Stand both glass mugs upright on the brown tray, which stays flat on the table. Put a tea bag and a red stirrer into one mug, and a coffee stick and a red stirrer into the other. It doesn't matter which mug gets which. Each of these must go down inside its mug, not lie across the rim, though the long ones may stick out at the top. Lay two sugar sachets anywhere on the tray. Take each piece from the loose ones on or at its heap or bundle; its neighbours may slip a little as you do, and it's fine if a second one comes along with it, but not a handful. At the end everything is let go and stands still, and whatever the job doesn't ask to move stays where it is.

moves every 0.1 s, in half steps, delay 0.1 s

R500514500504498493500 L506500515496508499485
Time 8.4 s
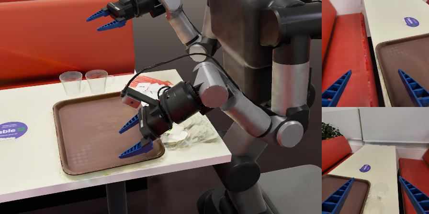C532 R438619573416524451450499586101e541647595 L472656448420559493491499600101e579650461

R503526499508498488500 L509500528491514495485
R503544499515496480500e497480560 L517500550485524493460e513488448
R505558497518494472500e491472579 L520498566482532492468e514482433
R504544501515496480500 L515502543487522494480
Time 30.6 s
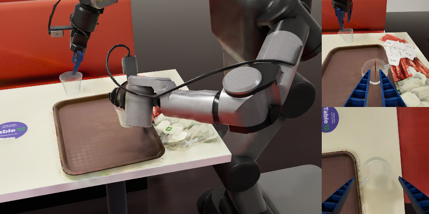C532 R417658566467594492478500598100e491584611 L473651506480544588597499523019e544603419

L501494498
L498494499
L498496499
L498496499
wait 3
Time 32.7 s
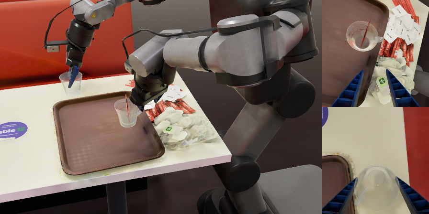C532 R412672565466594493479500598085e488591604 L491659499491588547575475561048e537574421

R501480503500500500487 L537526491474486477500
R498462499 L537526491474488477500
R497452497 L533526490476488477500
R497462495 L519518494485492487500
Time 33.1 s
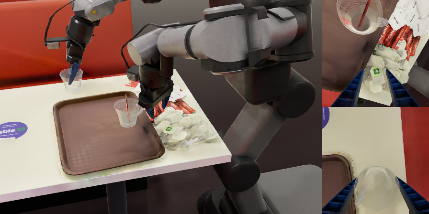C532 R413668566467594493479500598085e489590605 L498663497501595532565475572048e531572426

R499474496 L518518496487494487500
R501482498 L522520492484492484500
R499482497 L520518496485492487500
R499486497 L514514496489494490500
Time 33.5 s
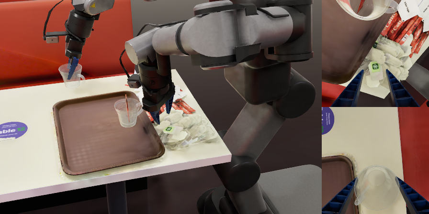C532 R412663566467594493479500598085e489587606 L502667495510597521556477579048e526572431

R499490496 L514512496492496491500e490514511
R499494497 L511512497494496494500e491516508
R499496497 L511512499494496494500
R499496497 L511510499494498494500
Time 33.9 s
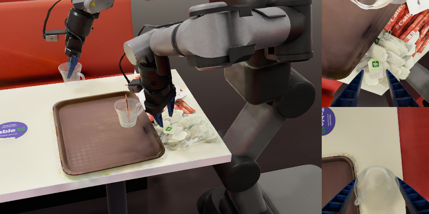C532 R412662566467594493479500598085e489587606 L504669494514598516552479582048e524573434

R499496497 L511510499494498492500
L509510499494496494500
L506506500
L504504499
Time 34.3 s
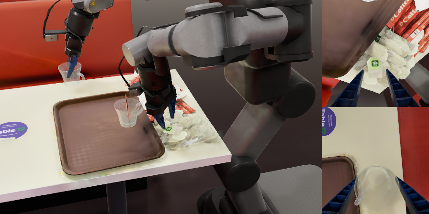C532 R412662566466594493479500598085e489587606 L505670494518598513549480585048e523574436

hold
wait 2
R509500480500492500490 L506512502500504500500
R516500459500486500490 L508522503500506500500
R524500441500482500490 L508524503
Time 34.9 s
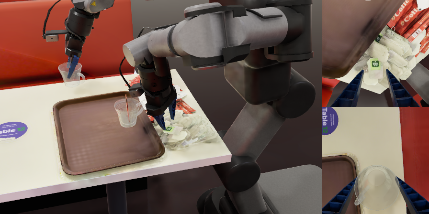C532 R413662563467594491476500597085e488587605 L506672494517598513551480584048e523575436

R527500433500478500490 L506522502
R526502435500478500490 L504518501
R526502435500478500490 L504516501
R527502433502478501490 L504514501
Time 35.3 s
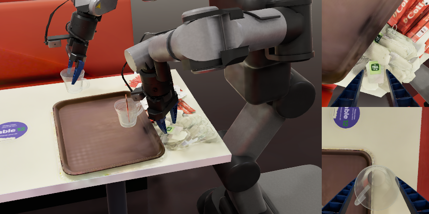C532 R419662549469594486460500592085e487587602 L507676494518598512552480583048e522577437

R527500433500478500490 L502512501
R527500433500478500490 L502508501
R527500433500478500490 L501504503
R527500433500478500490 L502504501
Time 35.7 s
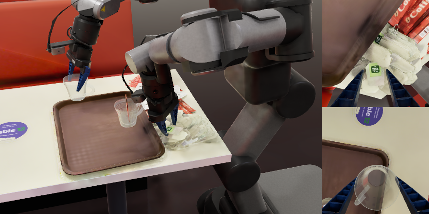C532 R424661536471594481446500584085e486588597 L507677495518598512552480583048e522578437

R527500433500478500490 L502504501501500498480
R529502432500478500490 L502502501501500498480
R528502434500480500490 L500502500500500500488
R526500435500480500490 L502500501500500500491
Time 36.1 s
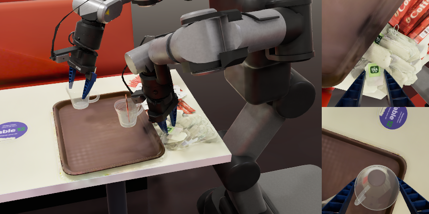C532 R429661524474594477435500576085e484589591 L507677495518598513552480583038e522578437

R527500433500478500490 L502500501500502500492
R526500435500478500490 L500500500500500500492
R526502435501478498490 L503494499
R527502433501478498490 L505488497
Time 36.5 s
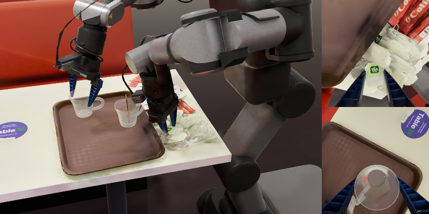C532 R435661509479594473423500563085e484590582 L507677495518598512552480583037e522578437

R524502441500482500490 L503486497
R520516454500486500490 L499470497
R515530461500490500490 L501452498
R509542478 L499454497
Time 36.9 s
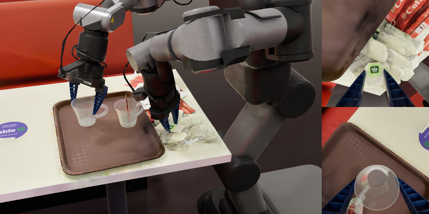C532 R439664498482594471416501554085e484591575 L509672494519597512551480583037e523576436

R504548495 L497466497e508490490
R500540506 L496482499e504500493
R501528503 L497492501
R500514500502500501516
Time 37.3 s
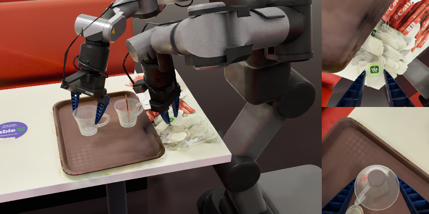C532 R439670498482594471416501554085e485594573 L509668494518598512552480583037e524573434

R500508500502500501516
R499504502500500500513e502512501
R501502503e502512501
R506494506
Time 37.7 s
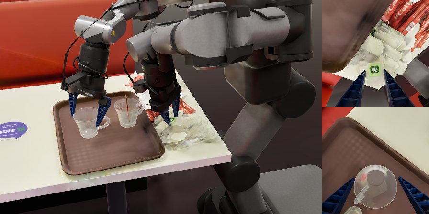C532 R439670498481594471416500554100e485595573 L508668494518598512552480583037e524573434

R508482507
R503468509
R504464508
R503466505
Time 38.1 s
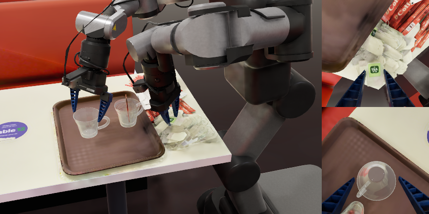C532 R440666499482594471416500554100e484594575 L508667494518598512552480583037e524573434

R501472504
R501482503
R501486503
R501486503
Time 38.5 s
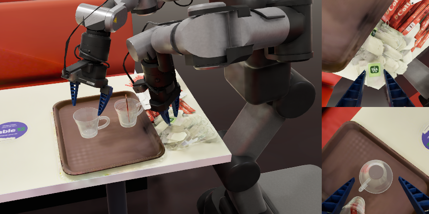C532 R441661500482594471416500554100e484591576 L508667494518598512552480583037e524573434

R499486502
R499486502
R500488500
R500486500
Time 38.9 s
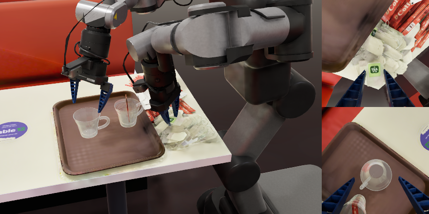C532 R441659500482594471416500554100e483590577 L508667494518598512552480583037e524573434

R500492500e497484501
R497496501e497486501
R497500503
hold
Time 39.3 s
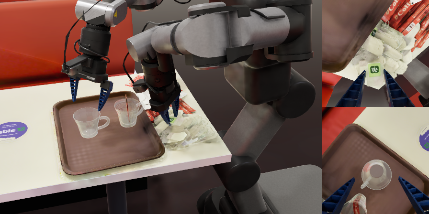C532 R441658500482594471416500554100e483588578 L508667494518598512552480583037e525573433

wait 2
R510494520501500498500 L494494494504502506490
R522488541502498494500 L490488486508504513490
R532486557501498492490 L485484482513504519490
R535488560501498492490 L484482480515506520490
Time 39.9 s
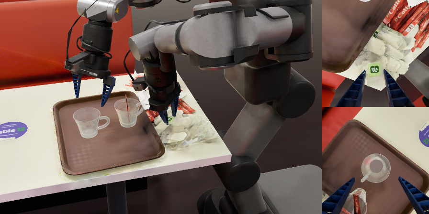C532 R445655506485595471415503553097e483587583 L506665492510598517555480581037e528572429

R537490565501498490494 L482480479515504520490
R523494539500500494500 L489490488509502511490
R522498541500500494500 L487492487509502511490
R534500551501498492500e511482550 L480488485511504516490
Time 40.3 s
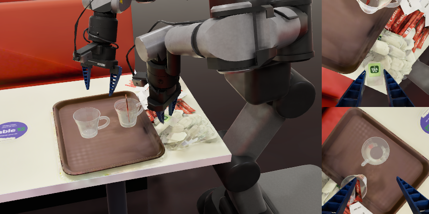C532 R450654516490595471415507553091e485585594 L503662489500597525560480577037e536570422

R537502567503498491500e516478560 L475484479515504520490
R520500540 L487490489509504511490
R520504540502498494500 L484492486509502511490
R533510553501498492500 L475490485513504517490
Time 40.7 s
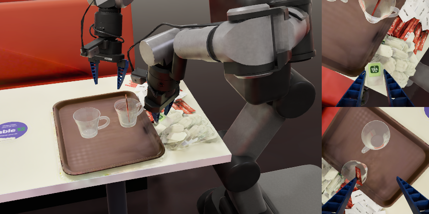C532 R456654526496596472415511551091e487582603 L498659486490594532565482574037e543569416

R539512568501498490500 L470488477515502520490
R527508540500498494500 L484494486509502511490
R523512539500500494500 L481494487509502511490
R532516551501498492500 L469490485511504516490
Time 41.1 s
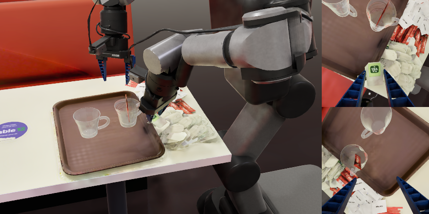C532 R462656536501596472415515551091e491582612 L493657483480589540569484570037e550570413

R537522565501498490500 L461490477513502519490
R523514539 L477494486509500511490e523516487
R523518539502500494500 L476496484509500511490e521520488
R530524548500498494500 L466492482513504517490
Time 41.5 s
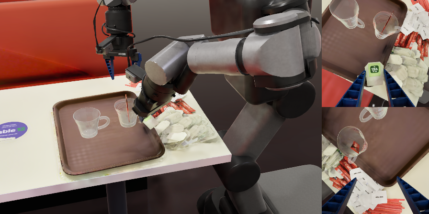C532 R467659545506596473416519550091e496581619 L487655480472583547573487567037e555572410

R536530563501500490500 L458492475515502520490
R525520540502500494500 L475498485509500511490
R523524537502500494500 L473498485509500511490
R529530546500498494500 L461494483513504517490
